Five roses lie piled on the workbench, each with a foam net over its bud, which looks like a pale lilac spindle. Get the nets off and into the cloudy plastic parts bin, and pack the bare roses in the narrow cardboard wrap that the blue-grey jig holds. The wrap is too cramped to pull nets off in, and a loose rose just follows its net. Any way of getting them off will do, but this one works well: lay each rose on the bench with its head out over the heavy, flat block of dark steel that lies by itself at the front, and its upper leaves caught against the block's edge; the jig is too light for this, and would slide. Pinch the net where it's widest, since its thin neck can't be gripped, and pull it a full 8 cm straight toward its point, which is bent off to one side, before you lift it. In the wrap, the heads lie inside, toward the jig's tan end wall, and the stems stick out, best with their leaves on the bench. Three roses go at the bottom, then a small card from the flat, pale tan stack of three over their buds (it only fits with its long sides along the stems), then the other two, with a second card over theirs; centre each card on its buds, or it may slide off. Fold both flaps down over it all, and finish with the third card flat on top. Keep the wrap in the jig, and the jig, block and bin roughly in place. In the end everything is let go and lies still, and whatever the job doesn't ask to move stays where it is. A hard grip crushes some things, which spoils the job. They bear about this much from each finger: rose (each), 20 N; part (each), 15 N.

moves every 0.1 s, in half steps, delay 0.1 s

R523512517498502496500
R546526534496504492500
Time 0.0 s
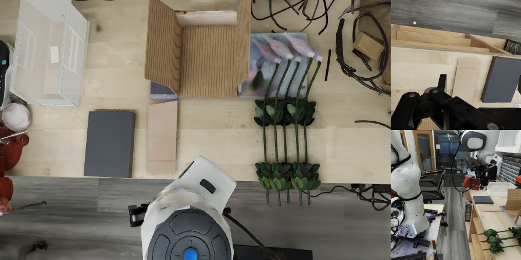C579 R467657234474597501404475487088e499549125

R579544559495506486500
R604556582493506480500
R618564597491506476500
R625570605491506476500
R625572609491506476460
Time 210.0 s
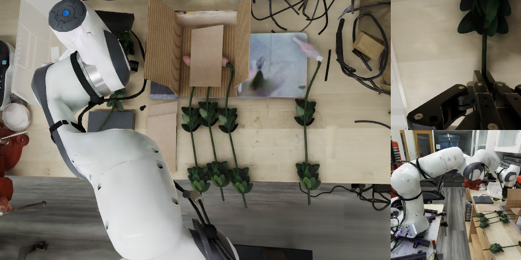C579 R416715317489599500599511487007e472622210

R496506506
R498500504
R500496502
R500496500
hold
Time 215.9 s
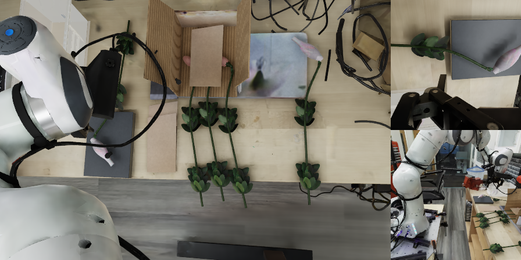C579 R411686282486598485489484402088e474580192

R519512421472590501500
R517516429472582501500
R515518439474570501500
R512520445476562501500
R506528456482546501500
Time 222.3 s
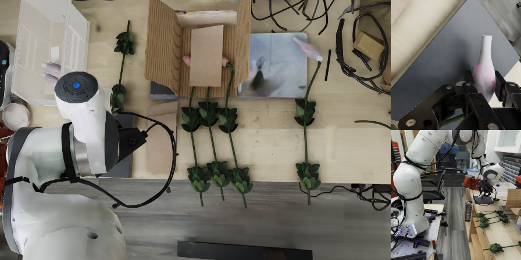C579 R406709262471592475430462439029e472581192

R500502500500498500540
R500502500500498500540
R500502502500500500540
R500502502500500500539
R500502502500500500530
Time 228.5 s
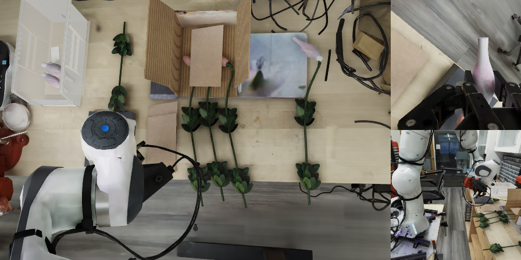C579 R423700243471592475431461439029e481563176

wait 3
R483480515504498500500
R467456525508498498500
R432438553514496497500
R403430572520494495500
R382430587524492493500
R370436594524492493500
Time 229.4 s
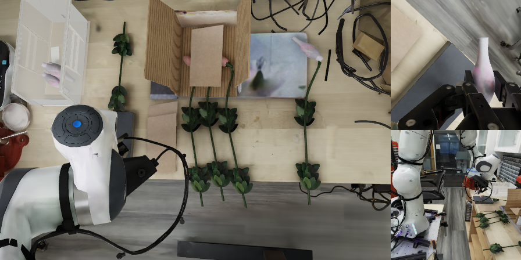C579 R415691249472594481431467436029e479563175

R366446602524492493500
R367458612524492493500
R369468622524492491500
R369474630526492491500
R370482638526492491500
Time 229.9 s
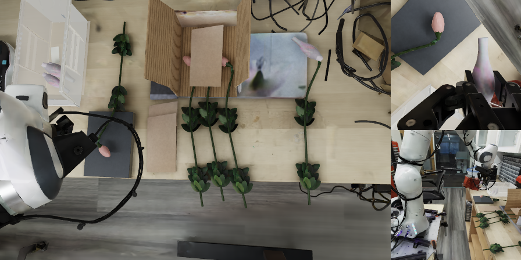C579 R390675267476597498434481428029e471569179

R370488644528492489500
R381504657530492489500
R389520667533490487500
R417554668537486484500
R439582663541484482500
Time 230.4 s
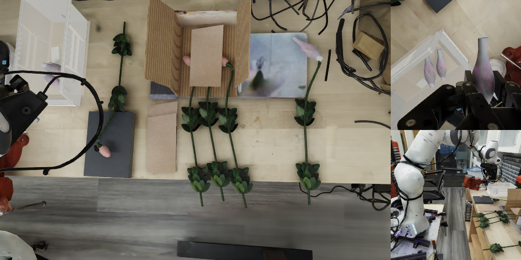C579 R372671291480597514437498423029e459586188

R462602638539484484500
R475608615537482484500
R480606587534482489500
R481602567530482489500
R480596547522484491500
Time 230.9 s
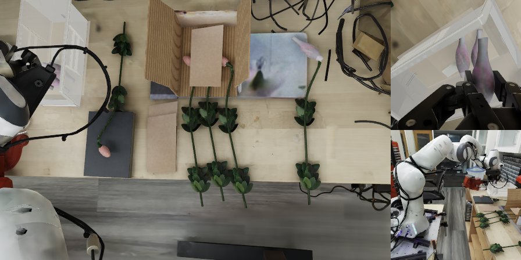C579 R372687309486595529440515422029e452605196

R479592533518484493500
R477582525514486495500
R477576521512488495500
R477554517510488496500
R477534513510488496500
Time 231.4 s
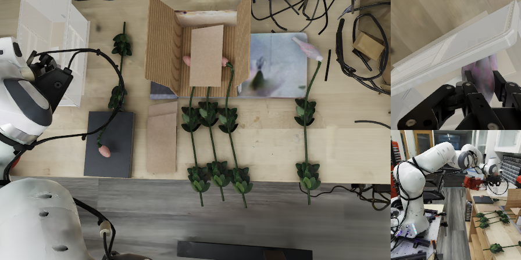C579 R373702313488594532442519421029e451615198

R476518511510488496500
R478510509510488496500
R478510507510488496500
R480512507510488496500
R482514505508490496500
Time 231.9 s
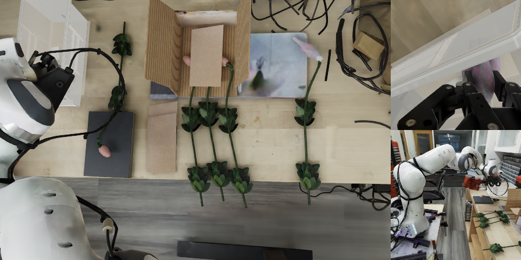C579 R372704314487593533443521420029e450619198

R486510505506494498500
R492506504
R498500504
hold
R504500500
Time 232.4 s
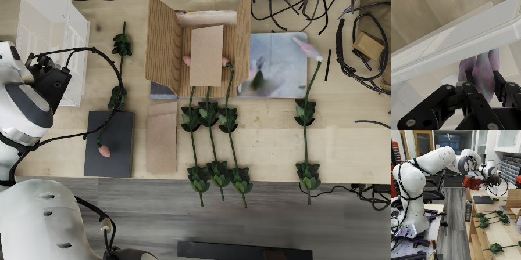C579 R369705314487592536446524419029e449622198

hold
hold
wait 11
R500500496498500500509
R500500496498500500509
R500498496500500500508
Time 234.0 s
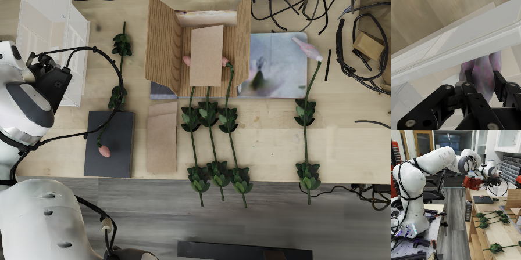C579 R370705314488592536446524419035e449622198

hold
hold
hold
hold
R500496500
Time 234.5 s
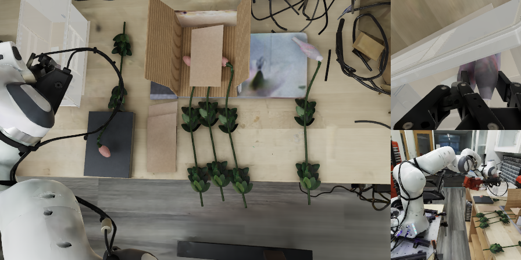C579 R370706314488593536446524419039e449622198

hold
hold
R502468496
R504436490
R509400486498486492500
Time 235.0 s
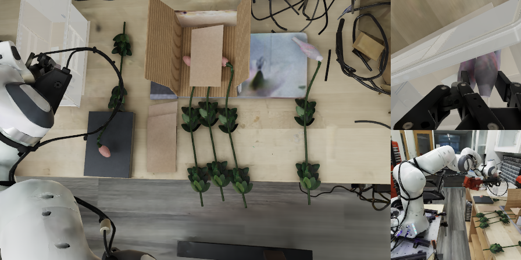C579 R370703314487592536446524419039e449618197

R515374479497472486500
R525372477495446474500
R537380480492426464500
R553406486490412460500
R564426495490406460500
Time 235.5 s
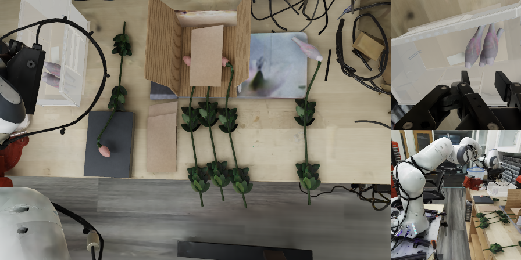C579 R372681312489594533472529408039e452606196

R576454503492402464490
R582472506493400466491
R592496506493398468492
R598512502491398468500
R602530500491398470500
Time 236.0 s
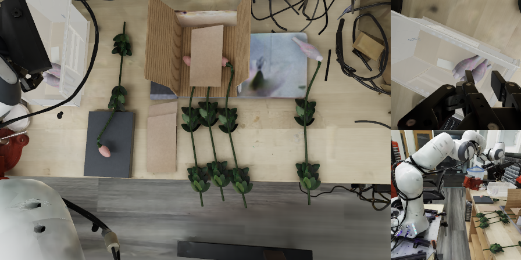C579 R385673312493597524537525410029e459600198

R604540498489396472500
R602552496489398474500
R602562496489398476500
R590566496489408478500
R580566497489414482500
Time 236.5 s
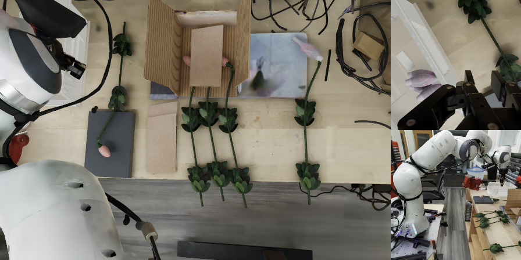C579 R404681313497599515587510451029e467598201

R564564501489428486500
R552564504492436490500
R536566508494454494500
R523570513494468498500
R511554518496482500500
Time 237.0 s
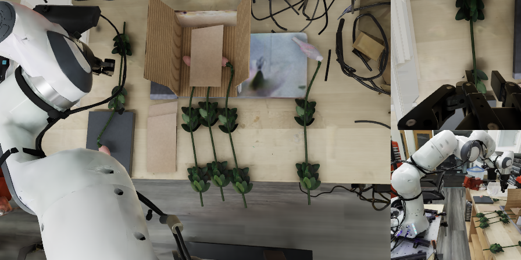C579 R415692311502600509599499490029e472598204

R505538520498490502500
R501520522
R501510524
R501508524
R503508524
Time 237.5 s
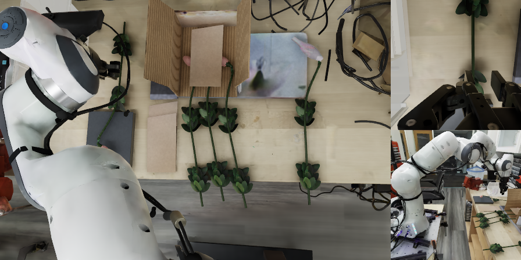C579 R415696310502600508600498496029e473600205

R501508524
R499504520
R497500516
R496496508
R496494502
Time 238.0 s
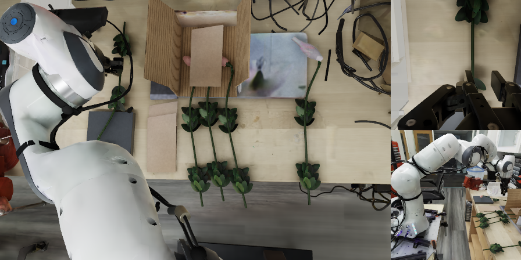C579 R416698313501600508600500496029e473603206

R498494498
R500496496
R502498494
R504500494
R504500494
